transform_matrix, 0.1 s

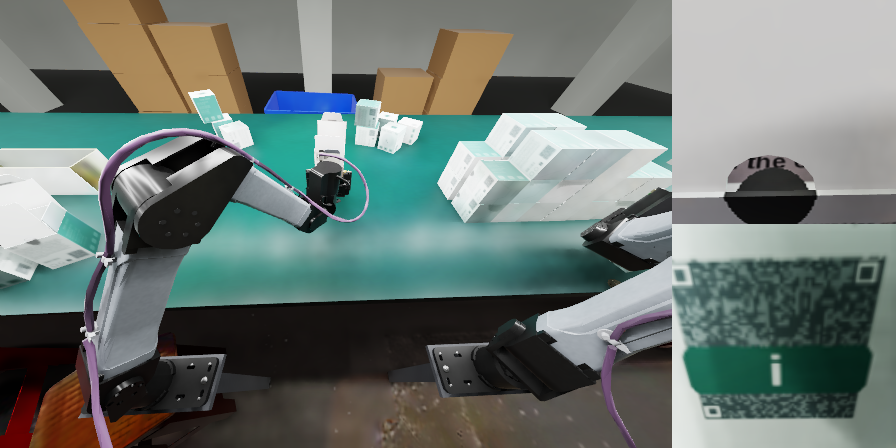R 219 -760 124, 12 -96 -24, -99 -14 6, 81. L 502 -12 112, 99 -9 -13, -9 -100 -1, 81. Camera -12 -5 466, 64 -4 -76, -4 -100 2
right matrix: 0.090 -0.988 0.122 0.219 -0.235 -0.140 -0.962 -0.760 0.968 0.058 -0.244 0.124; gripper: 0.081
left matrix: 0.134 -0.090 0.987 0.502 -0.019 -0.996 -0.088 -0.012 0.991 -0.006 -0.135 0.112; gripper: 0.081

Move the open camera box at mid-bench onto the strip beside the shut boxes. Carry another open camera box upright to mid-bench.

right matrix: 0.028 -0.993 0.116 0.219 -0.150 -0.119 -0.982 -0.802 0.988 0.010 -0.152 0.128; gripper: 0.076
left matrix: 0.142 -0.097 0.985 0.501 -0.035 -0.995 -0.092 -0.028 0.989 -0.021 -0.145 0.095; gripper: 0.075
